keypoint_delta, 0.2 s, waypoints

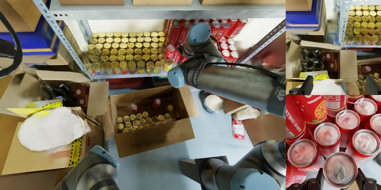R 297 551 512, 29 85 44, 83 0 -56, 56. L -327 233 199, -6 87 49, 99 1 10, 87. Camera 1026, 4 91 42, 100 -4 0

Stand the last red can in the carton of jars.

R493499492520499485477499515 L500500500504500500496500500
